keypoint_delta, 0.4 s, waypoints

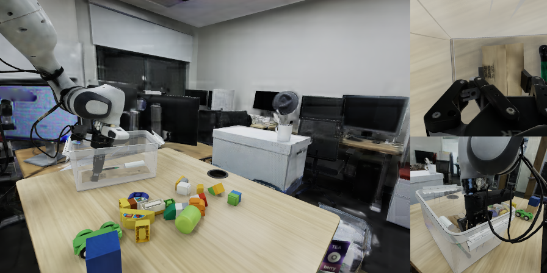R -405 352 699, -23 97 -13, -47 0 88, 52. Camera 371, 1 24 97, 100 -5 0

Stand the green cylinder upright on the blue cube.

R511364487518502484493501522
